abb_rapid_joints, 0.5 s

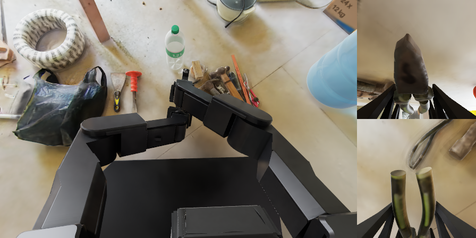R joints -43 -4 76 -40 -80 -51 43, 461 -11 80, 9 -2 -100, -19 -98 0, 56. L joints 40 -7 -97 68 -91 -55 12, 399 0 72, 45 -8 -89, 18 98 1, 51. Camera 156 42 951, 24 -4 -97, -4 -100 3
T_ROB_R: MoveAbsJ [-43.0,-4.0,76.3,-40.5,-80.2,-51.0,42.9], vmax, fine, tool0;
T_ROB_R: g_MoveTo 55.9;
T_ROB_L: MoveAbsJ [39.9,-7.4,-97.5,68.3,-90.8,-54.8,12.3], vmax, fine, tool0;
T_ROB_L: g_MoveTo 51.4;

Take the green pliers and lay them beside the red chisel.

T_ROB_R: MoveAbsJ [-43.0,-4.1,76.3,-40.4,-80.2,-51.0,42.8], vmax, fine, tool0;
T_ROB_R: g_MoveTo 86.3;
T_ROB_L: MoveAbsJ [40.1,-7.6,-97.1,68.3,-90.7,-54.2,12.3], vmax, fine, tool0;
T_ROB_L: g_MoveTo 10.9;
